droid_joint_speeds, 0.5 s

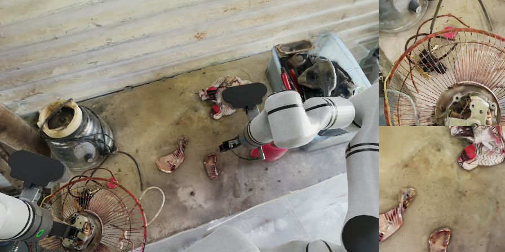R joints 54 70 -102 -120 -100 -111 268, 306 -198 139, 23 0 -97, -22 -97 -6, 58. L joints -61 -47 106 100 72 109 -194, 274 248 209, 1 0 -100, -67 -74 -1, 8. Camera 106 39 864, 39 -19 -90, -44 -90 0

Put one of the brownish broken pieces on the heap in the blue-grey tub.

[0.28, 0.16, -0.31, 0.42, 0.08, 0.10, 0.14, 0.15, 0.31, 0.22, -0.09, -0.02, -0.04, -0.08, 0.43, 1.00]
